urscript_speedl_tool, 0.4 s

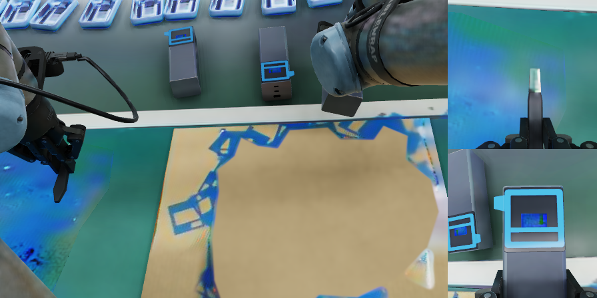R 118 587 629, -25 93 27, 95 29 -14, 56. L -346 598 490, 0 100 9, 100 0 -2, 17. Camera 673, -11 77 63, 99 14 0

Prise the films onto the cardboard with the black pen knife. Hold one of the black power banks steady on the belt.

speedl(in_tool([-0.236, -0.069, -0.036, 0.69, -0.22, -0.32]), a=5) # right
rq_move(209) # right
speedl(in_tool([-0.009, 0.254, -0.032, -0.13, 0.00, 1.38]), a=5) # left
rq_move(255) # left
